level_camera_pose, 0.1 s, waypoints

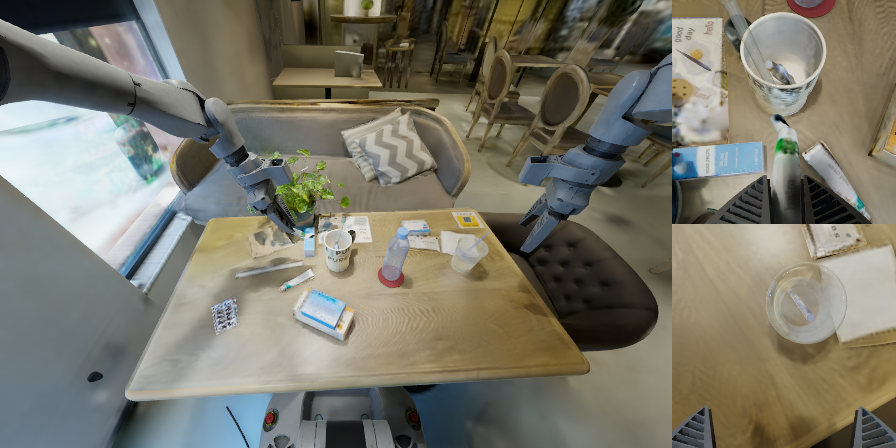R 509 452 416, 0 100 0, 48 0 88, 94. L -138 497 492, 38 93 -1, -1 -1 -100, 20. Base. Camera 685, 0 70 71, 100 0 0
R627613354500600500548500588094 L465624373538593499499499400020 B500500500

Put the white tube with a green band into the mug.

R627613354499600500548500588096 L470620373527596495481500402016
